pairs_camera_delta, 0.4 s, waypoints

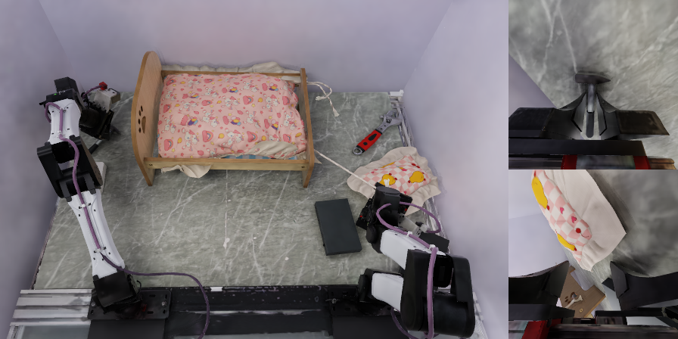R 353 88 1040, 40 -21 89, -32 88 35, 86. L -497 -117 1165, 19 8 98, 88 43 -20, 22. Camera 969, 3 -52 -86

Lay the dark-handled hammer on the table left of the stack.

R: position x=+12 y=-14 z=+7 rotation rx=+4.1 ry=+3.4 rz=-1.5 grip=+1 | L: position x=+3 y=+13 z=+9 rotation rx=-1.5 ry=-0.4 rz=+0.2 grip=+13
